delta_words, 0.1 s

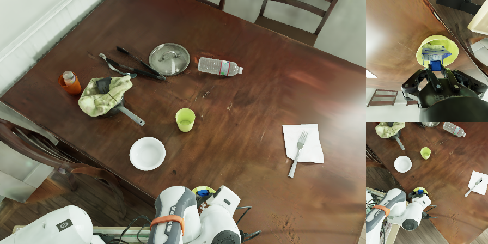R 63 945 195, -7 86 50, -99 0 -15, 32. Camera 1011, -1 89 45, 100 1 0

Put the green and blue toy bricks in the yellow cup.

R up 3 tipaway 0 close 31
